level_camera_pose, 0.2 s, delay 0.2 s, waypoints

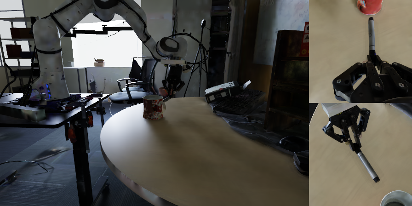R 89 210 1018, -21 87 -45, -91 0 42, 17. Camera 269, 0 24 97, 100 0 0
R522553505479587455409500542017

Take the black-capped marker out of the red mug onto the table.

R524562505478586454410499543000
